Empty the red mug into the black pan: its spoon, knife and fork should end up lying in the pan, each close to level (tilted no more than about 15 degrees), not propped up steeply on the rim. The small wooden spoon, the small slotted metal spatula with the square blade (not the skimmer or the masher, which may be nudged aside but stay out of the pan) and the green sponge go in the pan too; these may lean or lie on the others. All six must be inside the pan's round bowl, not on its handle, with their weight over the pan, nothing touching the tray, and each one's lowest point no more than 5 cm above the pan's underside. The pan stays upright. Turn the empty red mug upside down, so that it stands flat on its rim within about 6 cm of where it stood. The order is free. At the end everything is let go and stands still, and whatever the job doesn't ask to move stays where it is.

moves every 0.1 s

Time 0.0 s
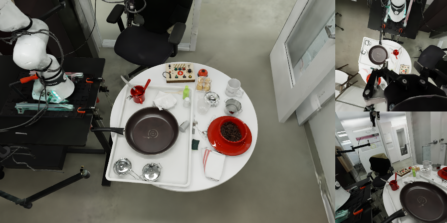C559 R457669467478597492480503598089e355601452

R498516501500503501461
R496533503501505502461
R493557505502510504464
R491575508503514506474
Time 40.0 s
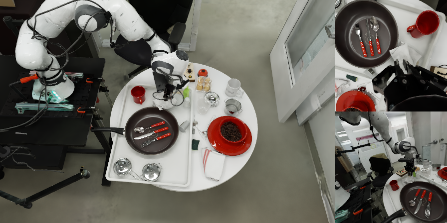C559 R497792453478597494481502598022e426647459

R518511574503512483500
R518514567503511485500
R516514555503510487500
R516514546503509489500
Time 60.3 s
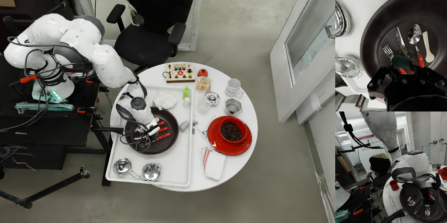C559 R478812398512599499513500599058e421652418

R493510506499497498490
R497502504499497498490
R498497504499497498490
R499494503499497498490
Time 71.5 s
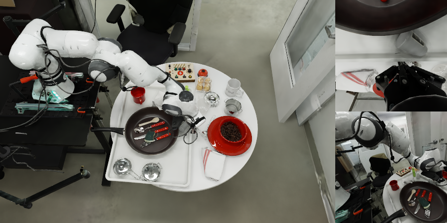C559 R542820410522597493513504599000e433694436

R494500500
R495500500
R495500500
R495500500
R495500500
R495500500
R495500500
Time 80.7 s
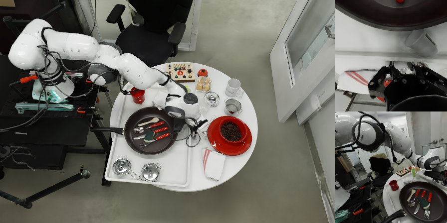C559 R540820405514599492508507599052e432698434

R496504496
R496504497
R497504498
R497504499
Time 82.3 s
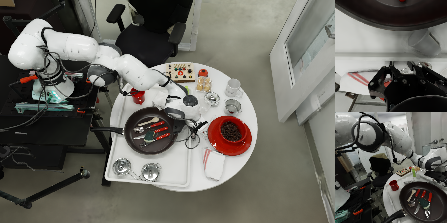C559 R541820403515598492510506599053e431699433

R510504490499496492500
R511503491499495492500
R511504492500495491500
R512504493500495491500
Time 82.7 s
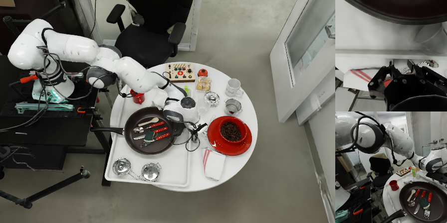C559 R543820399521597491510507599053e431700432

R512504494500495491500
R500500500500500500500
R500500500
R498500502
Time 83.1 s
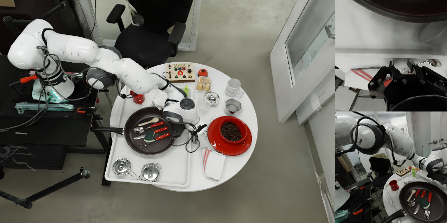C559 R543820398522597491510507599053e430701431

R499500502
R499500502
R499500502
R500487504500499502500
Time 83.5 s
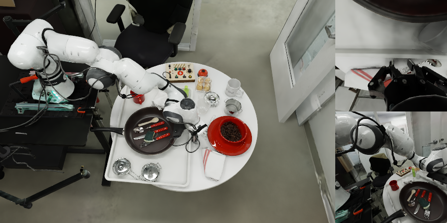C559 R543820398522597491510507599053e430700431

R501475505501498503500
R504463512501496505500
R508451519501495505500
R510448529501494506500
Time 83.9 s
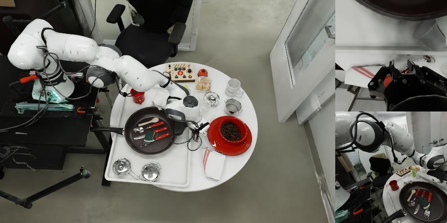C559 R544815400518598493509506599053e431697432

R510451536501493506500
R507461533501494505500
R504470526501495504500
R501479515500497503500
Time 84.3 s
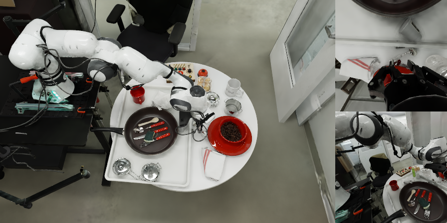C559 R547807409514599495504504600053e433692435

R499484506
R500485502
R501485502
R501485501
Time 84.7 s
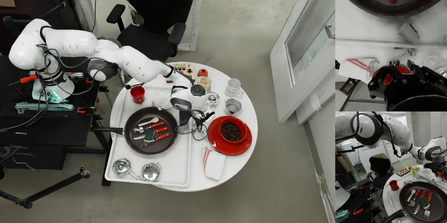C559 R547806410513599495504504600053e433692435

R502485501
R501486501
R499490502
R498495503
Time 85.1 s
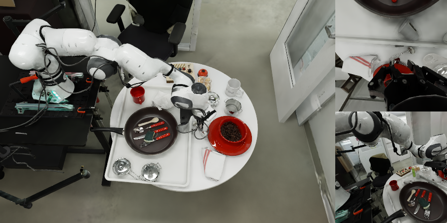C559 R547803409513599494503505600053e433689435

R497500504
R498502503
R500503501
R502502500
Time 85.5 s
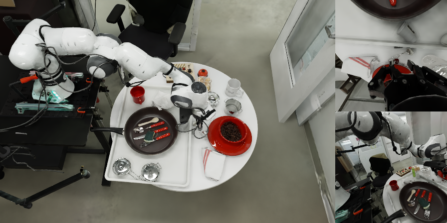C559 R546803410512599495502505600053e433687436

R503501499
R503500499
R503500499
R503500499
R503500499
R503500499
R503500499
R502501499
R502501499
R502501499
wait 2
R501502500
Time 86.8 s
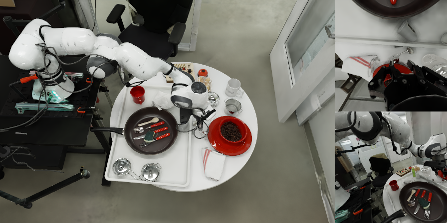C559 R547802410513599495503505600052e433687435

R500502500
R500502500
hold
hold
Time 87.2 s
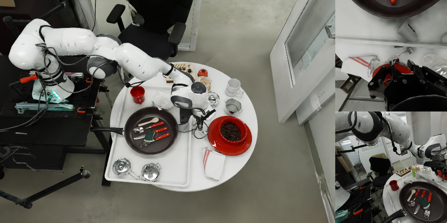C559 R547803410513599495503505600052e433688435

hold
hold
hold
R494511499
R489522499501500501500
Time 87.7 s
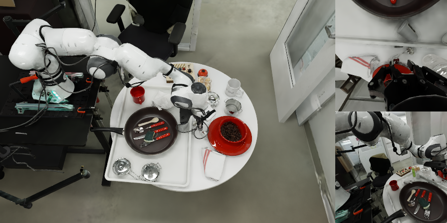C559 R546804410512599495503505600052e433689435

R485531498
R484535498502499501500
R487532499
R490528500
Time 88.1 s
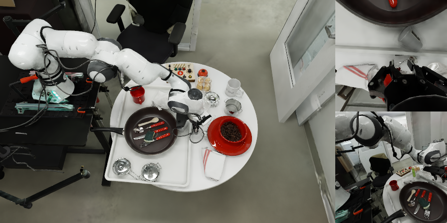C559 R541814409510599496504503600052e432693434

R495522500
R498519501
R500513501500497498500
R502509500500497498500
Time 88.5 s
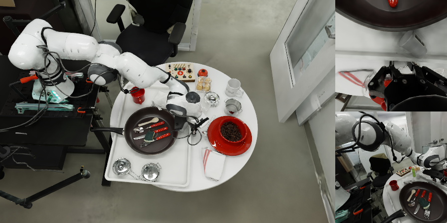C559 R540820410511599496504503600052e432697434

R502507500
R502505500
R502505500
R501505500
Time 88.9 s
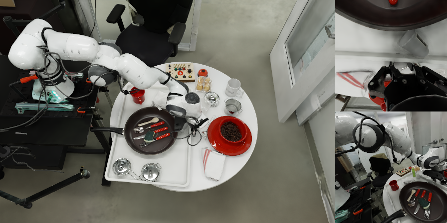C559 R540821410511599496504503600052e431699434

R500505500
R499505500
R499505500
R498505500
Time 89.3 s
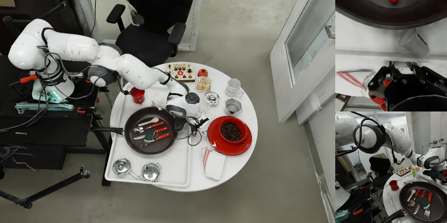C559 R541821410512599496504503600052e431700434

R498505500
R498505500
R497505500
R497505500
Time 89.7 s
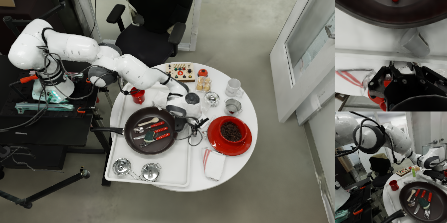C559 R541821410512599497502503600052e431700434

R497505500
R497505500
R497505500
R497505500
R497505500
R498503500502504501500
R500502499503507500500
R500501501504507501500
R500501503503507501500
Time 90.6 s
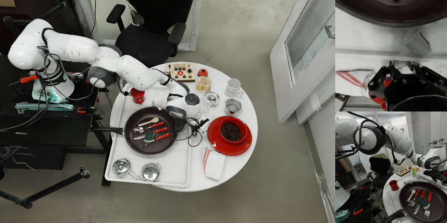C559 R541821409513599497503502600053e431701433

R500500500500500500500
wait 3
R499499501501503501500
R499497501502506502500
R498497502502508502500
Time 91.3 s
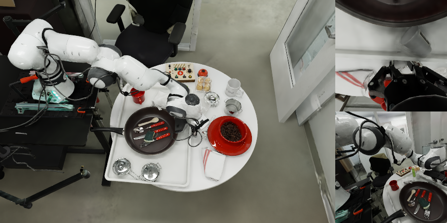C559 R541821409513599498504502600053e431701433

R498497503502509502500
R498497503502507502500
R498497503502506502500
R498497503502505502500
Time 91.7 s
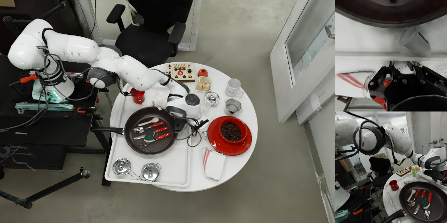C559 R541821409513599498507501600053e431701433

R498497503502505502500
R499497503502504502500
R499497503501503502500
R501497502
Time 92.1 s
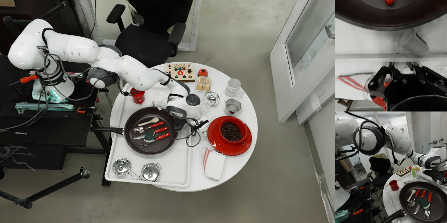C559 R540821409511599499510500599053e431701433

R502497501
R503497501
R502498500
hold
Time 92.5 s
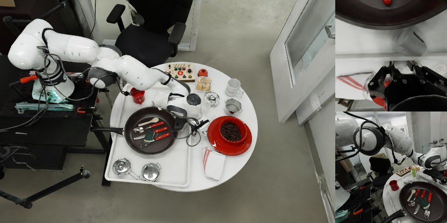C559 R541820410511599499511500599053e431701433

hold
hold
hold
hold
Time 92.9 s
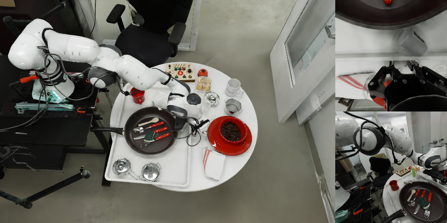C559 R541820410510599498511501599053e431701434

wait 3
R500501501
R499502503
R499502504
R500502506501499500500
R502501507500497497500
R504500507500496495500
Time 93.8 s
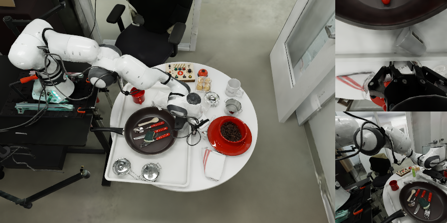C559 R541821411511599498510501599053e431702434

R505500507500494493500
R504500508500492493500
R502499509501491493500
R501499511501491494500
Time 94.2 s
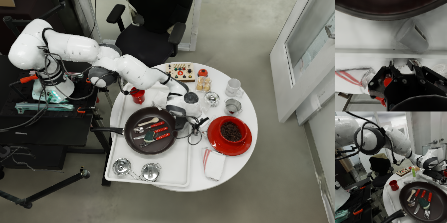C559 R545821411518598497506502600053e431701435

R500499512502491494500
R499499513502490493500
R499499513502490493500
R499499514502489493500
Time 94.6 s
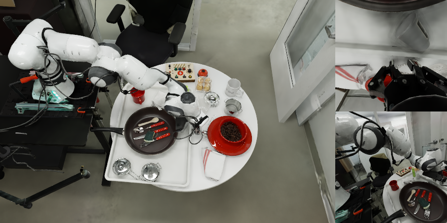C559 R547821413526597498500502600053e431700434

R499499515502489493500
R499499516502489493500
R498499515502489493500
R498498515502490494500
